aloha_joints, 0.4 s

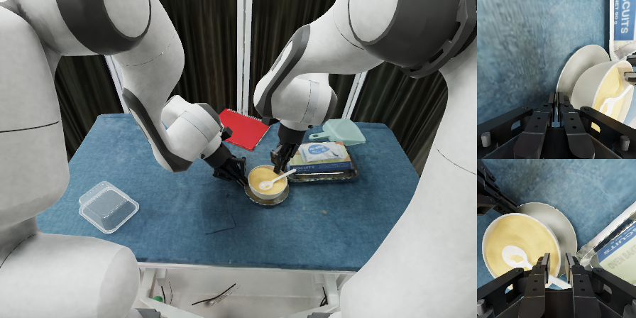R joints 22 14 -11 -136 20 141 -96, 457 -133 71, -16 14 -98, 71 -68 -21, 20. L joints -3 27 -17 -132 -66 145 7, 437 -17 23, -12 -63 -77, -14 -76 64, 4. Camera -129 4 686, 71 -1 -71, 1 -100 2
[-0.053, 0.473, -0.304, -2.309, -1.152, 2.533, 0.116, 0.04, 0.389, 0.243, -0.183, -2.378, 0.349, 2.464, -1.678, 0.24]

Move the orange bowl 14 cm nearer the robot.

[-0.053, 0.472, -0.303, -2.309, -1.152, 2.530, 0.115, 0.00, 0.384, 0.252, -0.178, -2.372, 0.351, 2.467, -1.673, 0.00]
